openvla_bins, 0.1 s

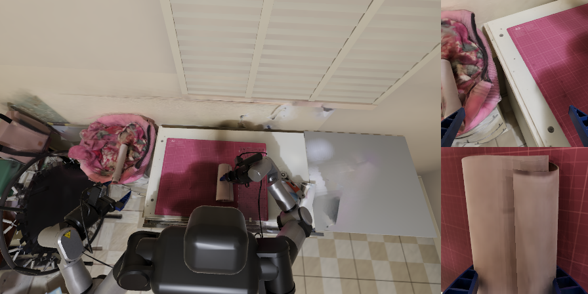R 30 191 1161, -53 31 79, 85 26 46, 60. L -450 185 947, 34 -43 84, 91 39 -17, 102. Camera 1178, 1 -40 -92

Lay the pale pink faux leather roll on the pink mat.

127 128 128 128 127 128 138 128 128 128 128 128 128 255
